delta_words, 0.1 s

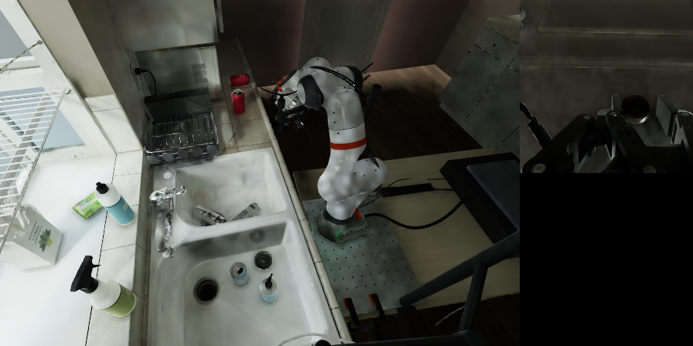R 56 1028 1085, -55 83 -13, 22 0 -97, 39. Camera 900, 0 78 62, 100 0 0

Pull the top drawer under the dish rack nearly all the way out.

R right 5 down 2 away 3 tipaway 0 close 39
